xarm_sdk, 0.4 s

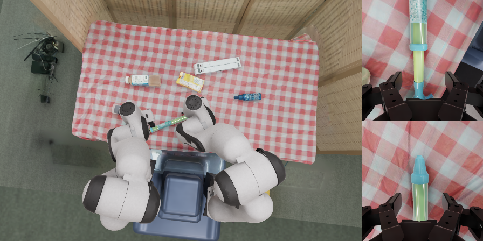R 374 25 55, -1 -1 -100, -83 -55 1, 61. L 227 254 60, -19 -12 -97, -81 -54 23, 63. Camera 164 46 1376, 13 2 -99, 22 -98 1
right.set_servo_cartesian([373.7, 24.7, 55.1, 179.3, -0.1, -56.5])
right.set_gripper_position(612)
left.set_servo_cartesian([226.8, 253.7, 59.9, 166.9, 0.6, -56.2])
left.set_gripper_position(635)

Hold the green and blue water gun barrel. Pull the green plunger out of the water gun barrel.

right.set_servo_cartesian([376.5, 25.2, 27.8, 179.7, -0.1, -56.0])
right.set_gripper_position(128)
left.set_servo_cartesian([229.4, 252.5, 30.5, 167.0, 0.2, -56.2])
left.set_gripper_position(120)
